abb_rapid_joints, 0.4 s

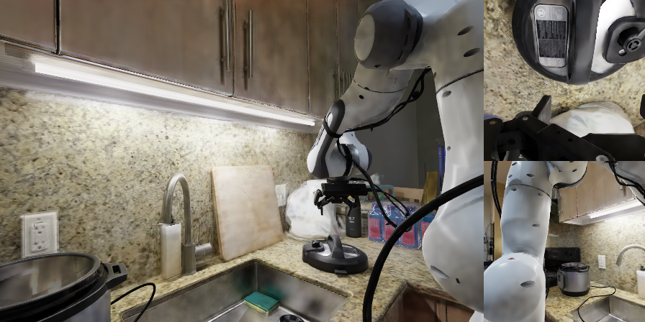R joints -27 7 -23 -126 -1 156 12, 411 -492 179, 22 -33 -92, 86 51 2, 85. Camera 56 408 375, 68 -74 2, -74 -68 -2
MoveAbsJ [-26.9,7.0,-23.2,-126.4,-1.0,156.0,12.2], vmax, fine, tool0;
g_MoveTo 84.8;

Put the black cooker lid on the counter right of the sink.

MoveAbsJ [-25.8,5.2,-24.1,-128.8,-3.6,154.1,14.7], vmax, fine, tool0;
g_MoveTo 84.5;
